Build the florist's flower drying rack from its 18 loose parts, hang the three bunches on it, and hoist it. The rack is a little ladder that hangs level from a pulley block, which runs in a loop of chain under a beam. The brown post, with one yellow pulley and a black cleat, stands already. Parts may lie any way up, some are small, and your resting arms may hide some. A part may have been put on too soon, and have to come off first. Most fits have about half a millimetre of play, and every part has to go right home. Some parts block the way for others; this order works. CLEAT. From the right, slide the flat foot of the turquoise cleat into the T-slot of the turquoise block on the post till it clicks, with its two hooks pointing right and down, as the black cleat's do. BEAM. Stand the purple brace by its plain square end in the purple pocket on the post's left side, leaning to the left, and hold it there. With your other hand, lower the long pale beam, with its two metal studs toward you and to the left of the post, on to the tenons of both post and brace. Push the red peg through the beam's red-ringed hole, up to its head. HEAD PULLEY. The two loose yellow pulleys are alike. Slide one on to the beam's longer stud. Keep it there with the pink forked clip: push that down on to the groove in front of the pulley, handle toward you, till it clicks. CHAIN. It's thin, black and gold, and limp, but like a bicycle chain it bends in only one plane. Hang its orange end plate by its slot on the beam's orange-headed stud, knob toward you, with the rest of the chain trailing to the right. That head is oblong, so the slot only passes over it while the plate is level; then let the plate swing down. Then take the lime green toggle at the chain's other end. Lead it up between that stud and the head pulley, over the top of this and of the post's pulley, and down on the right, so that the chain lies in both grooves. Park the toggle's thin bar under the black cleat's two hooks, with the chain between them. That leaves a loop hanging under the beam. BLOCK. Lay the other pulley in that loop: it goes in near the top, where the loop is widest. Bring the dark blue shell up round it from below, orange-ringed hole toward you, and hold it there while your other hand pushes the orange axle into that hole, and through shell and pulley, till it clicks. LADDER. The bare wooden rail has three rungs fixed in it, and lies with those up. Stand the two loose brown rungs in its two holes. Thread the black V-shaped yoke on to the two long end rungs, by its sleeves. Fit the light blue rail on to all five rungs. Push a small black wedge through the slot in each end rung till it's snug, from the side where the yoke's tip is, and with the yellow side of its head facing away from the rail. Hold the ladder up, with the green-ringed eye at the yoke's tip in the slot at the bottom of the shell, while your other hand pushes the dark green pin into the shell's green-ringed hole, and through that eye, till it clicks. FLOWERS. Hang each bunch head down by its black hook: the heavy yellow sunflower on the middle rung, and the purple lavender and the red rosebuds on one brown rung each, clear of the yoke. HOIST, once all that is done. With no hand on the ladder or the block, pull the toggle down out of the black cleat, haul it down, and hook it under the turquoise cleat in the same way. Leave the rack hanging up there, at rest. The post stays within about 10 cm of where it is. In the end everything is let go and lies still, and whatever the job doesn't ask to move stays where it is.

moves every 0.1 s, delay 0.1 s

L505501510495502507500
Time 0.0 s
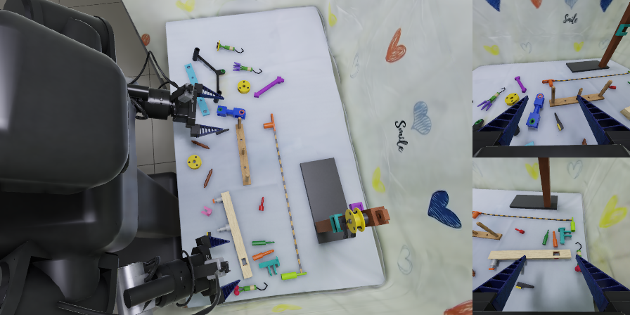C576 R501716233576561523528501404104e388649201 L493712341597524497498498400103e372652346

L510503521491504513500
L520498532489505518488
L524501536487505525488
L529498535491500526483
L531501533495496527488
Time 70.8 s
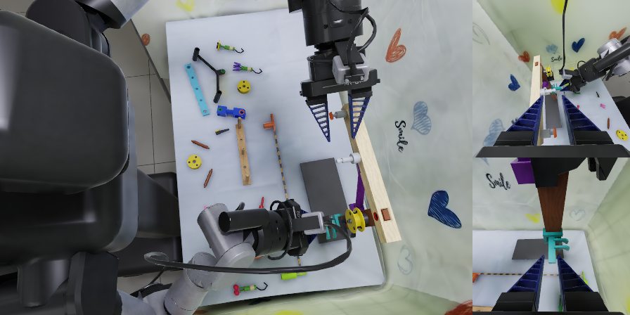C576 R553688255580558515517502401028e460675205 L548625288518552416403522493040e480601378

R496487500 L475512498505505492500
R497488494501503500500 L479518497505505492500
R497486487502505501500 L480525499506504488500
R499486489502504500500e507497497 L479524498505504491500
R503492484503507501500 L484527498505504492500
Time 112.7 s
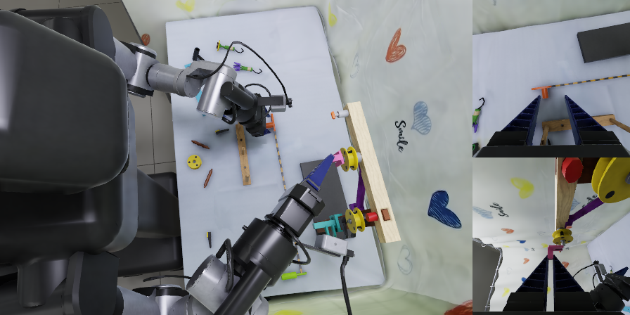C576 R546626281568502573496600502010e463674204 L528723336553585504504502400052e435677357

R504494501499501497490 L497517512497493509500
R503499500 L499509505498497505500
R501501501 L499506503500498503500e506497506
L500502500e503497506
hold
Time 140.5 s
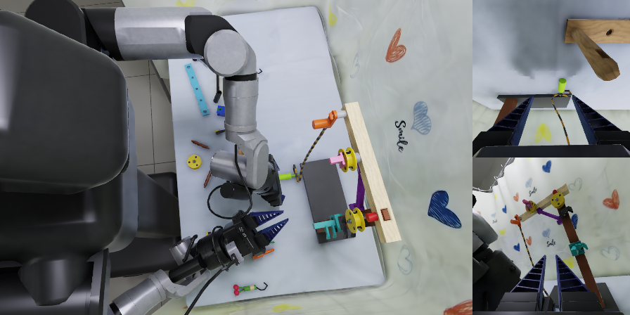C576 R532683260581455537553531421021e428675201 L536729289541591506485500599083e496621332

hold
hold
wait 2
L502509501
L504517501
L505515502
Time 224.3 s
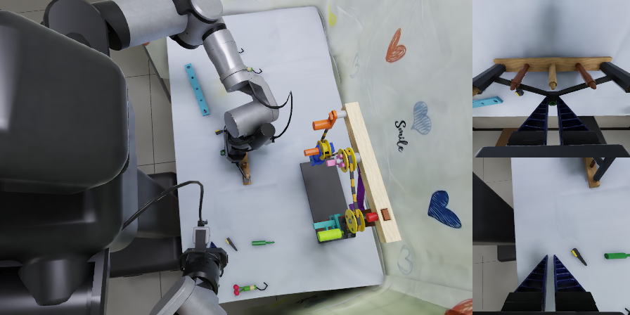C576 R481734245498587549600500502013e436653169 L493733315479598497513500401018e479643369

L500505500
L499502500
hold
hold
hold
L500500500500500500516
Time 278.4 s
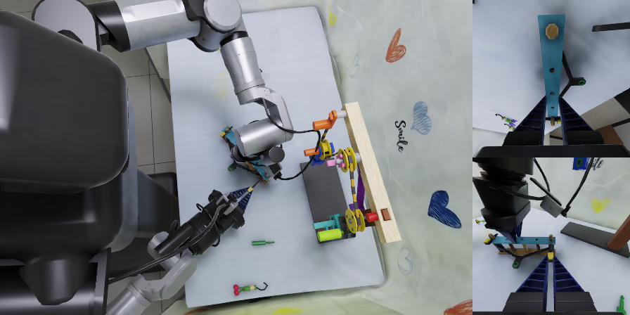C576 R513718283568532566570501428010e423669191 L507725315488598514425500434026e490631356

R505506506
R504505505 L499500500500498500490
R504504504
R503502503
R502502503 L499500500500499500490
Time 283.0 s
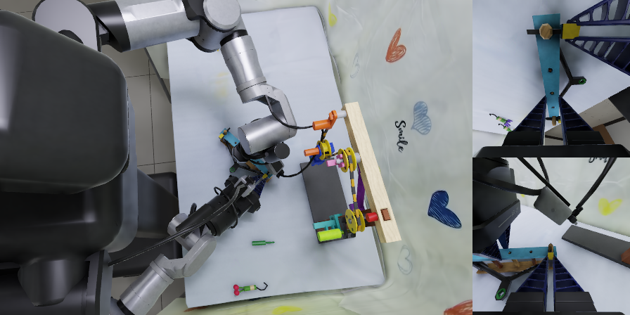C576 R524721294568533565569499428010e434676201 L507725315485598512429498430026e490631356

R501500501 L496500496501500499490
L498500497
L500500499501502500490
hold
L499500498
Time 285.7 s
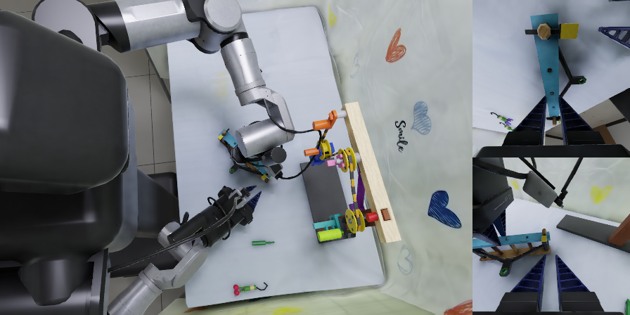C576 R519725282569544557563503422023e428673196 L507725315486598514428500430026e490631355

R504502448494522520511
R504503447493523518507
R500506448493525514509
R501507447492527509507
R497508463494519505505
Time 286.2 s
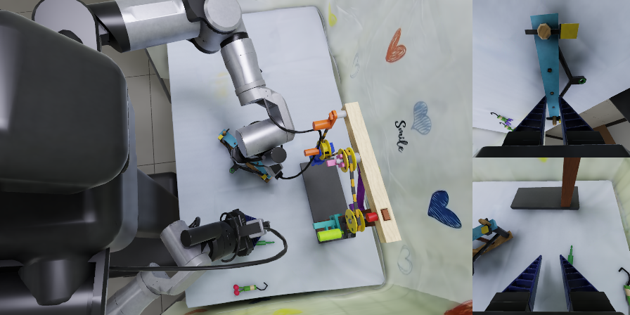C576 R520728253566572519522506403040e425673199 L507725315486598514428500430026e490631355

R498504480496511501500
R498504489497507500500e501500499
R498504493498504500500e505499493
R499502497
hold
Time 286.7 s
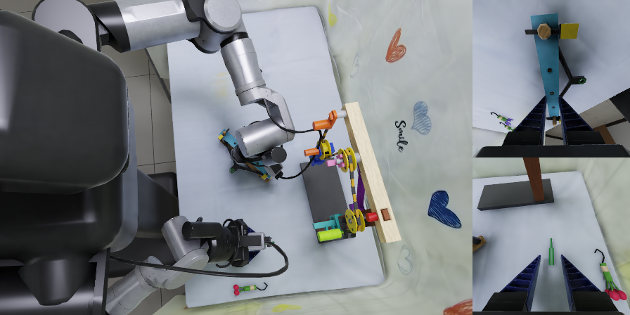C576 R519730244567574504506500400043e423674203 L507725315486598514428500430026e490631355

hold
hold
hold
hold
hold
hold
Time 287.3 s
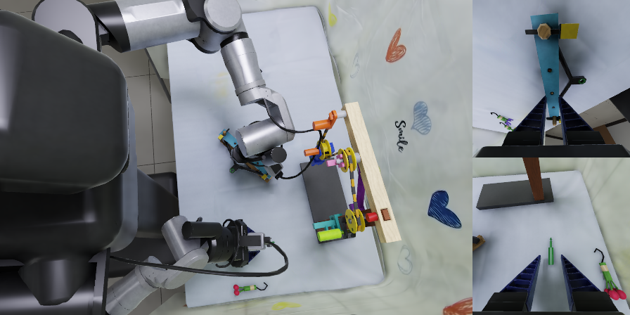C576 R519730244567574503505500400043e423674203 L507725315486598514428500430026e490631355

hold
hold
hold
hold
hold
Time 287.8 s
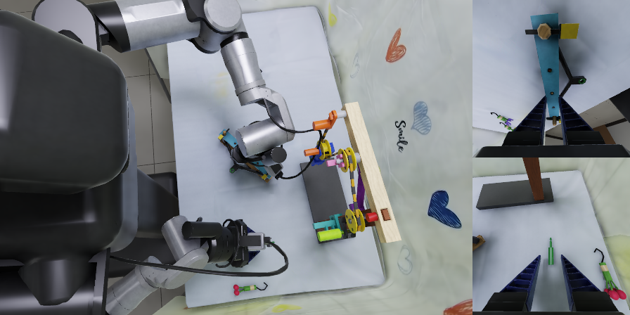C576 R519730244567574503505500400043e423674203 L507725315486598514428500430026e490631355

hold
hold
hold
hold
hold
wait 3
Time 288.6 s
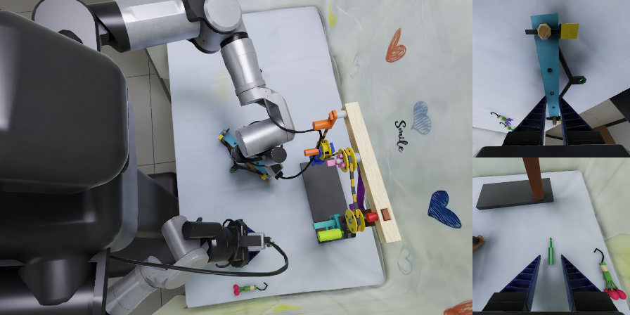C576 R519730244567574503505500400043e423674203 L507725315486598514428500430026e490631355

hold
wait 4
R503507500500500500494
R506513500500500500494
R506513500
R505510501
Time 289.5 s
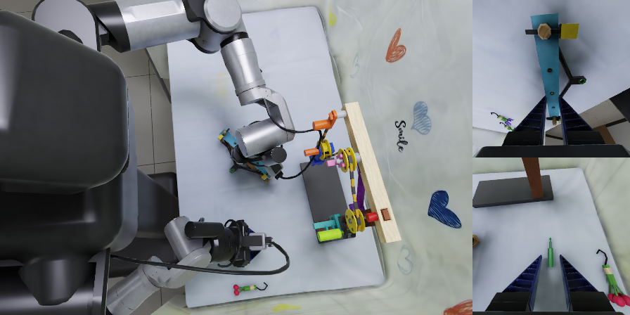C576 R520734244567574503506499400038e424675203 L507725315486598514428500430026e490631355

R504508501e509500494
R504506501e509500493
R503505501
R502505502
R501505501
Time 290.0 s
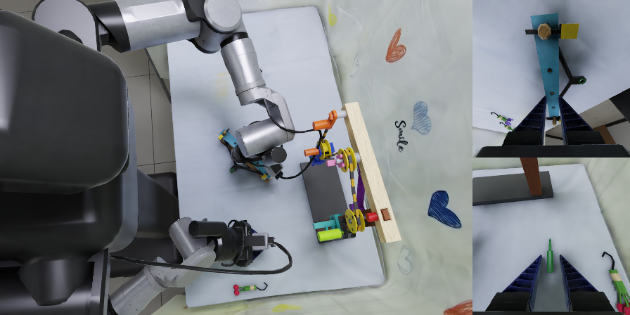C576 R522738244567574503505499400038e427675202 L507725315486598514428500430026e490631355

R502504501
R503504502
R502502502e506500496
Re505499495
hold
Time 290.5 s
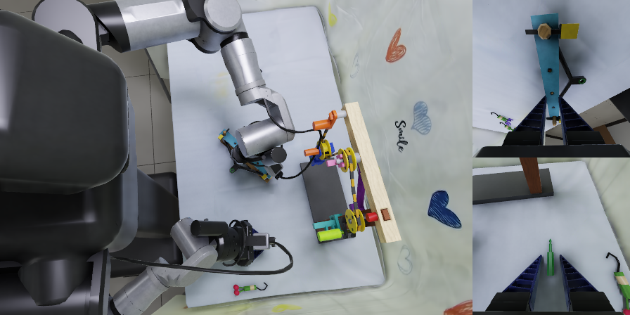C576 R523740244567574503505500400038e428675201 L507725315486598514428500430026e490631355

R500500501501500500462
R500500500500500500462
R500500500500500500478
R500500500500500500488
R500500501500500500488
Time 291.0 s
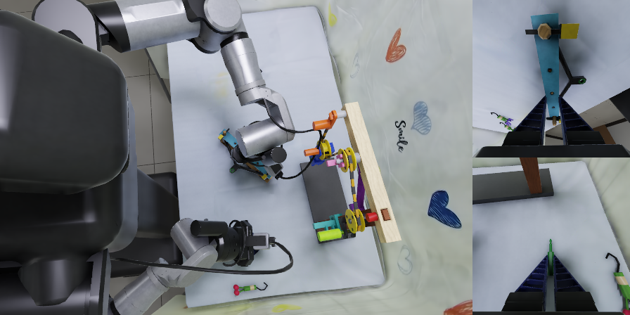C576 R523740244567574503505499400012e429675201 L507725315486598514428500430026e490631356

R500500501500500500488
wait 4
R500491500 L500494500
R500483500 L500487500
R503471506505500497490 L503481495497494496490
R505465510508501494490 L505479491495489493490
R507463516512500491490 L507481488492485490490
R509463521515499489490 L508483485490482487490
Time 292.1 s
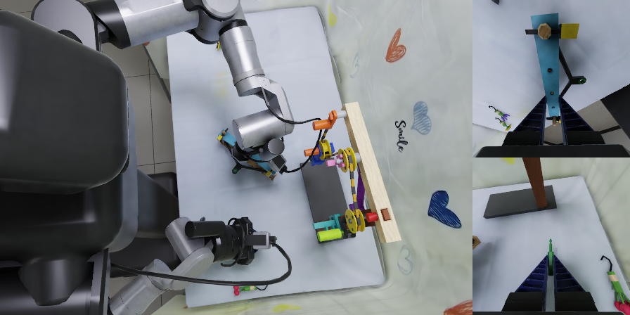C576 R524727248571570509505507400012e427674200 L508718313492599508438501422026e489627360

R510464522515498490490 L507487486490481487490
R510464523515496490490 L506489485490481487490
R511464524514495491490 L507490487490481487490
R511466524513495494490 L507491487490481487490
R512466527512495496490 L509492488489481487490
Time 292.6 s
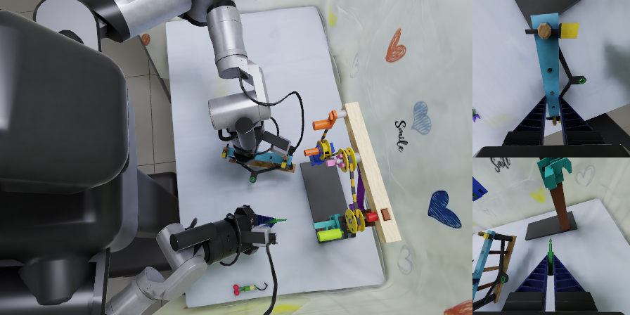C576 R529709261580552530515532406012e426672196 L513711306518598492472498404026e484626371

R512466528511494497490 L509493488488482487490
R512467530509494500490 L510495489488482487490
R512468530508495503490 L509497489488482487490
R512468533507495506490 L510498490487483487490
R512470533505495508490 L510499489486484487490
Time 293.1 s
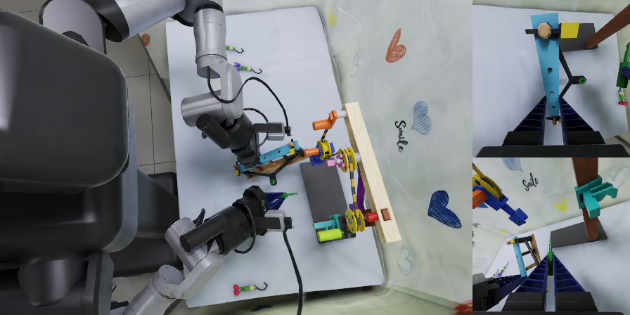C576 R534694276575547547522549415012e441674197 L521708301548586484505479402026e478633376

R511470535504497511490e554504533 L510500490485483487490
R510474535503498514490e559498540 L510502491485484487490
R508480526502498510490 L510504492485485488490
R507488514500499506490 L511506493484485488490
R503495507500500504490 L512506493483485487490
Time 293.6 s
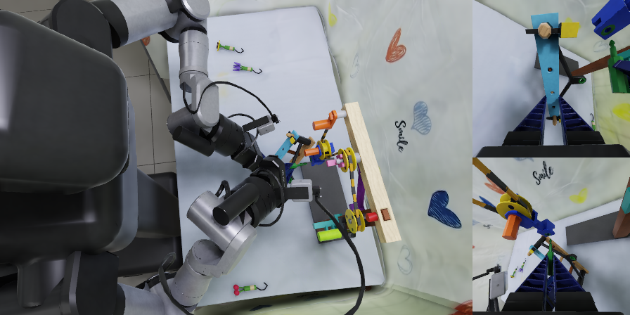C576 R539682292561558553516557419012e465675210 L529707297574564481523449418026e468649375

R503496504e514493497 L512507494483486488490
R501499502e511493492 L513507495483487488490
L514506496482488487490
L513505496482489487490
L513504496482489487490
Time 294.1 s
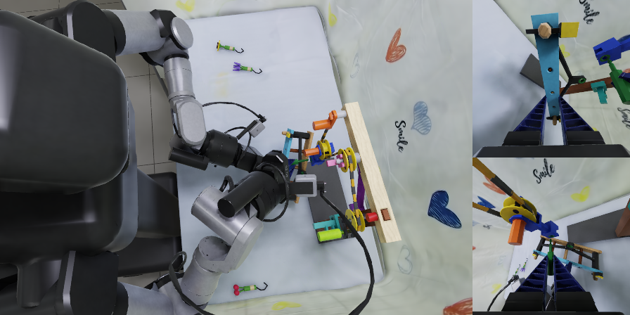C576 R539681294560560553515557419012e471672211 L536707293592536484523418447026e455665368

L514502496481489487490
Re506496494 L514502497480490487490
Re507495494 L515498498480491487490
L516495498481492488490
L512494499487494491490
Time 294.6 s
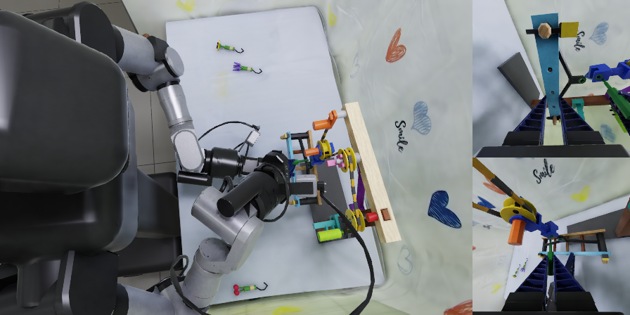C576 R539681294560560553515557419012e472671209 L544706291599507493506401487026e449675355

L508496500494497495490
L505497500496498497490
L503497499497499498490
L502498499
hold
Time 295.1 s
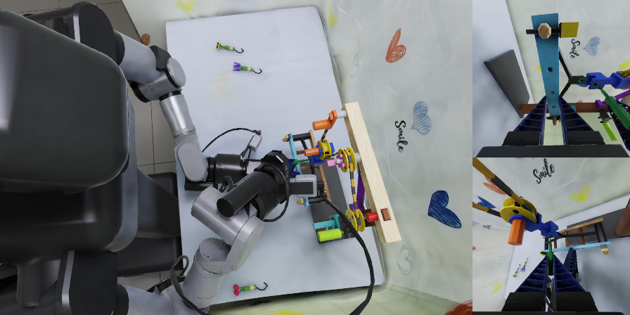C576 R539681294560560553515557419012e472671209 L547704291600500497499400499026e450676348

hold
hold
hold
hold
hold
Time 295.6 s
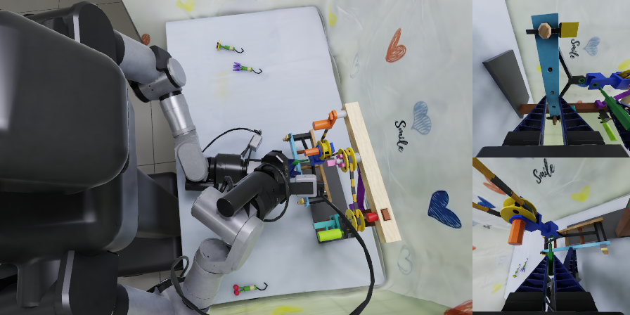C576 R539681294560560553515557419012e472671209 L547704291600499497499400499026e450676348

hold
hold
hold
hold
hold
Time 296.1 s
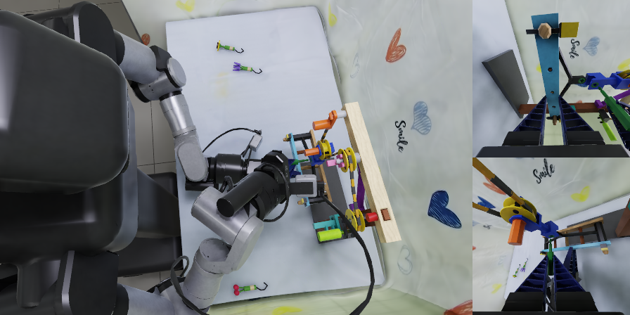C576 R539681294560560553515557419012e472671209 L547704291600499497499400499026e450676348

hold
hold
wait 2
R501501500500500501490 L498499498502499500490
R501502499 L497499496503498499490
R502502498 L497498497
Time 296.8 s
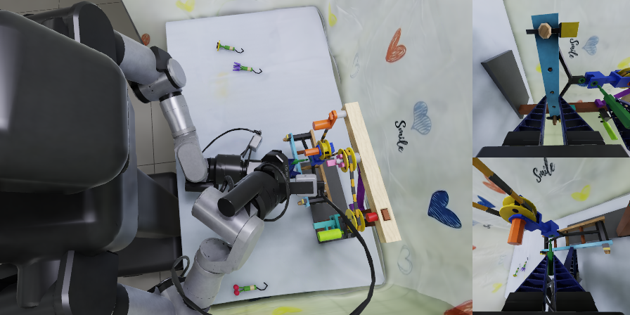C576 R539681294560560553515557419012e472671209 L547704290600499498499400497026e450676348

R502503499 L497498500
R501502499 L498496501
L499497502
L500496502
L500496502
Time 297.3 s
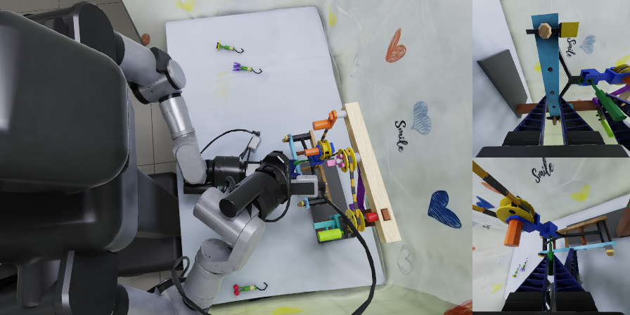C576 R540682294560560553514557419012e472671209 L547701289600498499498400496026e450676347

L499496502
L499496502
Re503497497 L500496502
Re503497497 L500496502e506497503
L500498502e506497502
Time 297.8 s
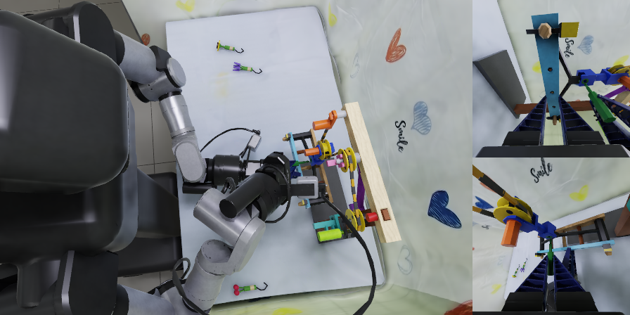C576 R540682293560560553514557419012e472671208 L547699289600498499498400497026e450676348

hold
hold
hold
hold
hold
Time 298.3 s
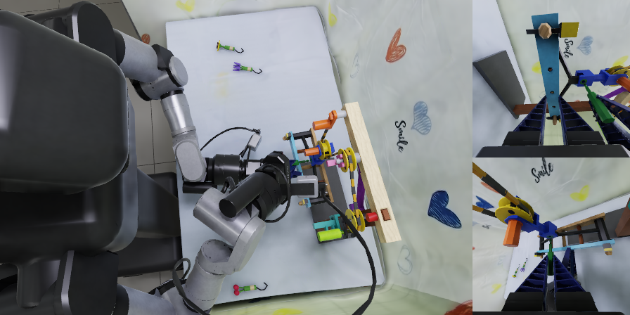C576 R540682293560560553514557419012e473671208 L547698290600498499498400496026e451675349

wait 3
R502500501
R503500501500499500490
R503501501 L500500501
R504500499
R505500500
R506500500
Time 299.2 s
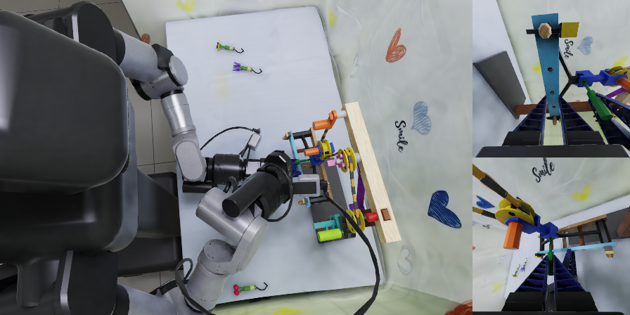C576 R541682294559560554515557419012e474670208 L547698290600498499498400496026e451675349

R505500500
R505500500
R505500501
R503500500
R503500500
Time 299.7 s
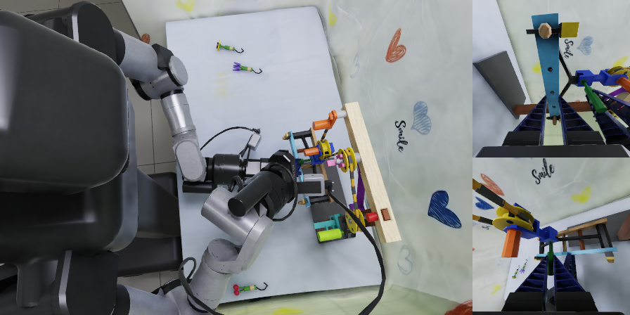C576 R543682294559560554515557419012e475669208 L547698290600498499498400496026e451675349

R504500501
R505500501
R504500501
R500500500 L500500500
R500500500
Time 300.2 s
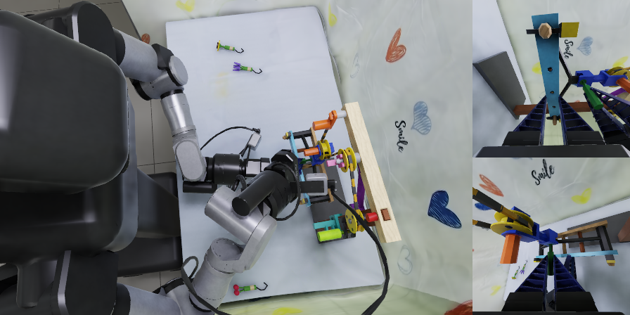C576 R544682294559560554515557419012e476669209 L547698290600498499498400496026e451675349

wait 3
R502500500
R503500500
R503500501 L500501500
R504500501
R500500500 L500500500
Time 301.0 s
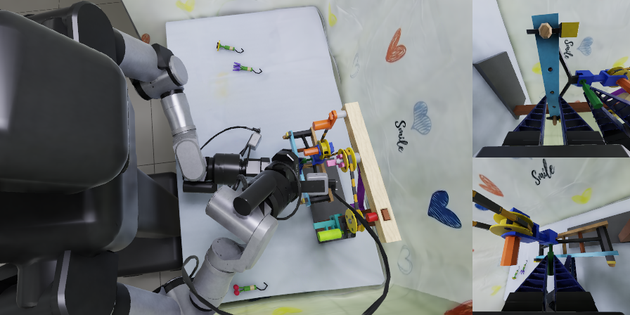C576 R545682295559560554515557419012e476669209 L547698290600498499498400496026e451675350

R500500500 L500500500
hold
hold
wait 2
L500499500
R501499500
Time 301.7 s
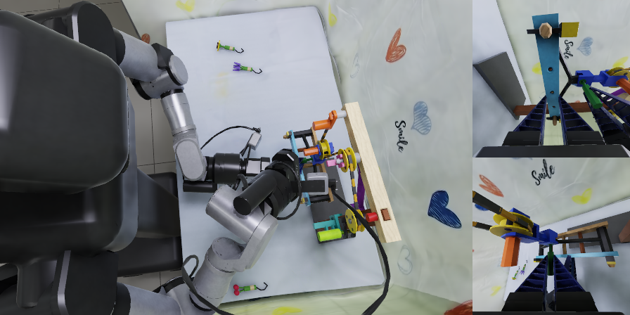C576 R545682295559560554515557419012e476669209 L547698291600498499498400496026e451675350

L500499500
L499498500
L499498500
R502499499
R503499500
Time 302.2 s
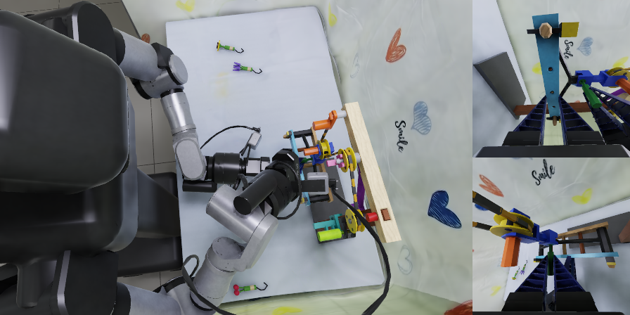C576 R545682295559560554515557419012e476669209 L547698290600498499498400496026e451675350

R502500501
R502500501
R502500501
R503500501
R503500501
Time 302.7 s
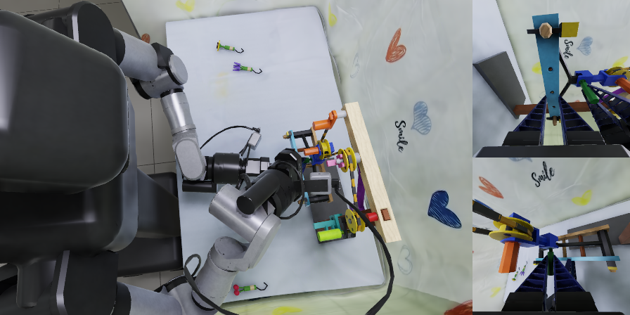C576 R547682295559560553515557419012e477669210 L546698290600498499498400496026e451675350

R503500501
R503500501
R503500500
R503500500 Le505498500
R503500501 Le506498500
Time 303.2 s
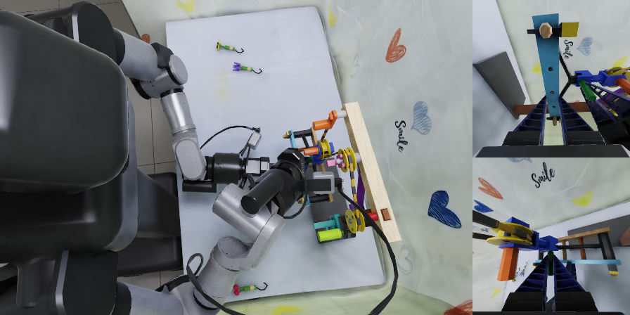C576 R548682295559560554515557419012e478668210 L546698290600498499498400496026e451675350

R503500501
R503500500
R500500500 L500500500
hold
hold
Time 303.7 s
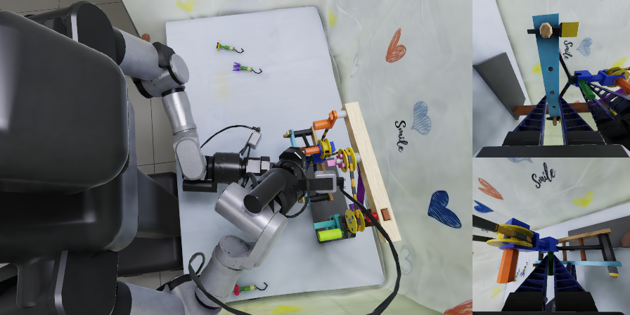C576 R549682296559560554515557419012e478668210 L547698291600498499498400496026e452675350

hold
hold
hold
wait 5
L500500500500500500520
L500500500500500500520
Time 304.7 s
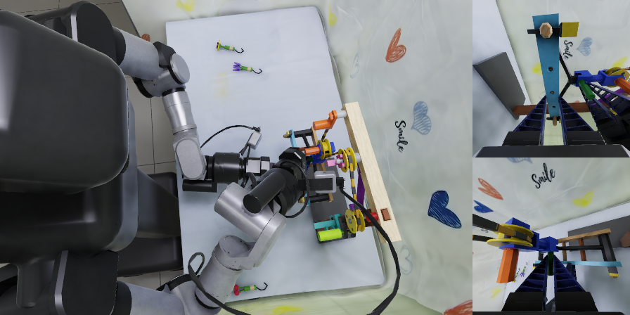C576 R549682296559560554515557419012e478668210 L547698291600498499498400496029e453674351

L501500501500499500513
hold
hold
hold
hold
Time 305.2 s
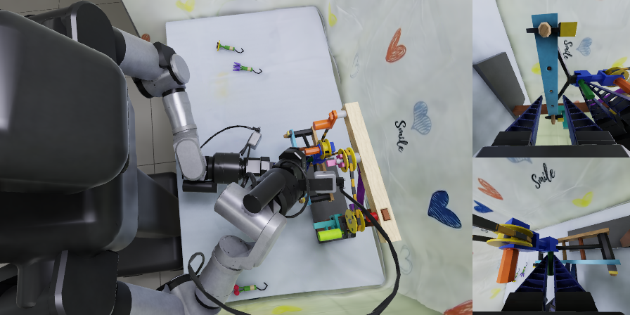C576 R549682296559560554515557419012e478668210 L547698291600498500498400496044e452675351

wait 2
R499500500
R497500500
R497500500500500500516 L491501500
R499500500500500500516 L482501500
R500500499500500500512 L475505504504501505500
L473509511507500509500
R493498496 L476515522512500517500
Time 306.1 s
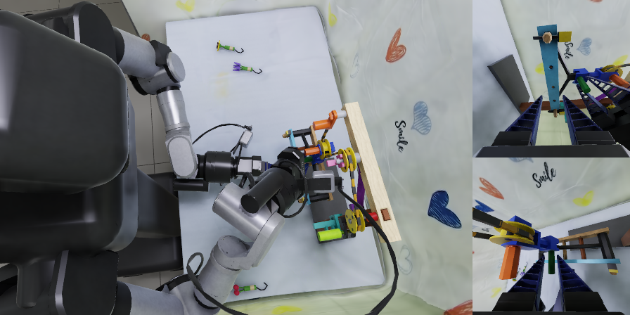C576 R548682296559560554515558420027e476669210 L539699293600503500503400491044e449675354

R485496493 L481520529517500525500
R477501484504502494500 L484515534516500526500
R470507478508504489500 L484512533515502526500
R463521471510505485500 L485510536516504526500
R464527468512507480500 L486507538515504526500
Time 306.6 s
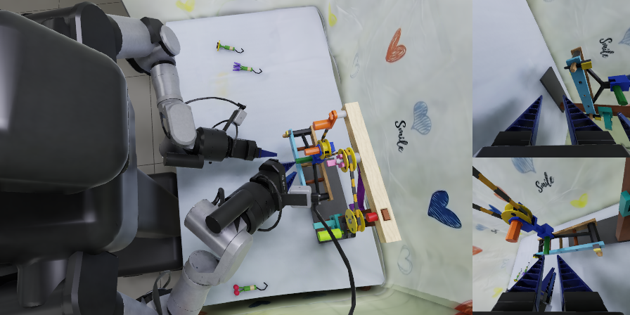C576 R538682289569546556520562424027e459672202 L528711310587549507547421461044e447668369

R463536463505508485505 L487505541513506527500
R464539459499510487505e401480503 L488504542512508527500
R469539459491510493500 L490502547511510526500
R473539458485510498500 L490502549509512526500
R480534455479511502500 L493501553507514524500
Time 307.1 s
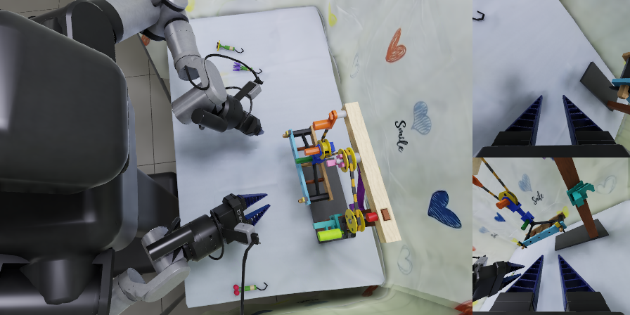C576 R523697270586526544524555420031e411668198 L518717333551585512569468436044e456650384

R482536454475511507500 L493503554505515524500
R486529455473509511506 L493504556503516522500
R488528456472508514506 L494504556500518520500
R492523458474506516506 L495506558499520517500
R492523458475504520500 L497508558499521515500
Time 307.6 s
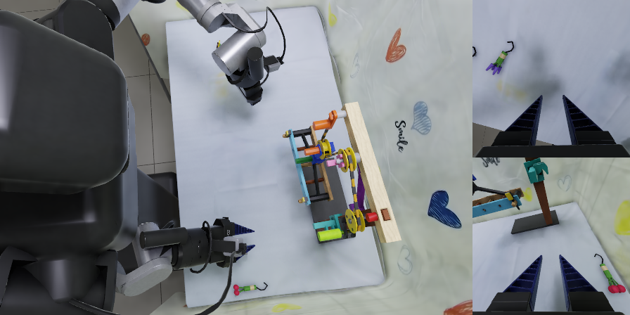C576 R514714245583555509503511401037e402665206 L512720360513599505548498412044e457631393

R495520456478501523500 L495511557499523513500
R496520453482500526500e554521485 L496513556498524511500
R496518450489497527500e556513472 L496516555498525510500
R496517448495494529500 L497518554499526508500
R499510459499496520505 L498513538500518505500
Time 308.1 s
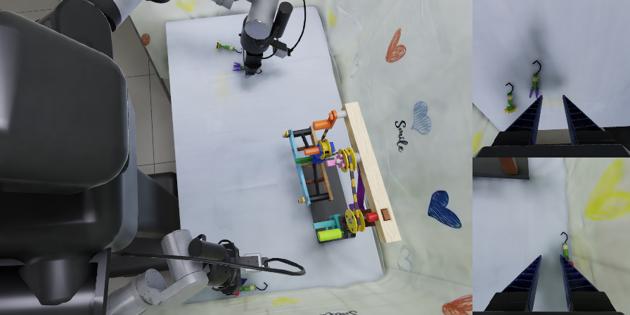C576 R508727222546588490511483402040e423673200 L510727388492600501498500400044e459631392

R502504474501499510505 L498508522500509502500
R498504486501499506500 L500504511500506501500
R499502490500499504500 L500503508500503501500e505498498
R499502495 L501501504
R500501497e503497494 L500500503
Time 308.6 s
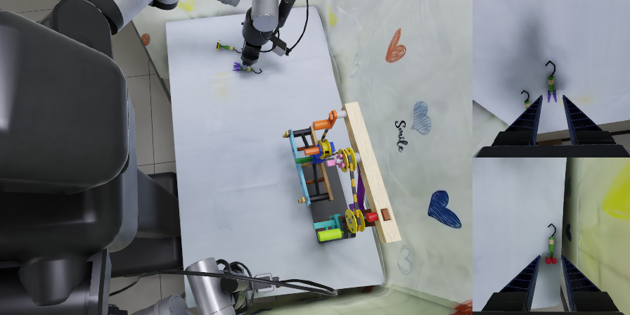C576 R508729213531595493517487402044e432673194 L510731397488599501482499402044e463633390

R500500498e502497494
hold
hold
hold
hold
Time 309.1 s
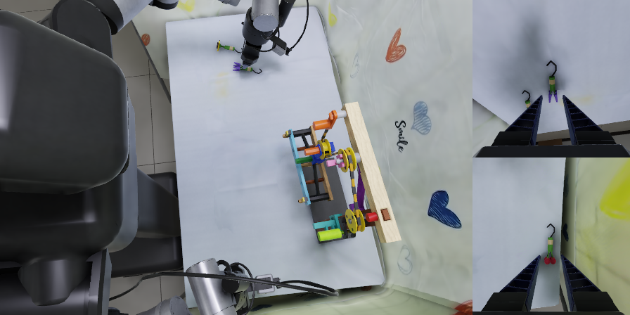C576 R508729212531595492517487402044e433672192 L510731397488599502482500402044e463632390

hold
hold
hold
hold
hold
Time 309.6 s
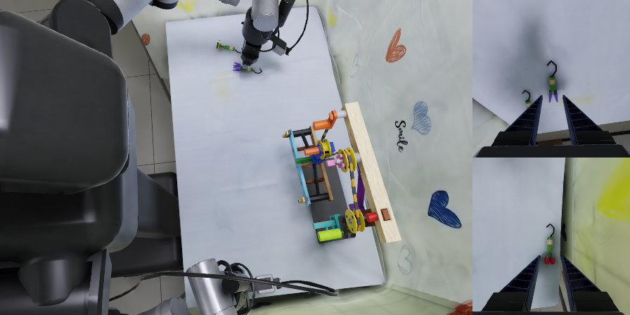C576 R508729212531595492517487402044e433672192 L510731397488599502482500402044e463632390

hold
hold
hold
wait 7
R501508500500501499491 L500508500500498500492
R503515500500502499491 L500514500500497500492
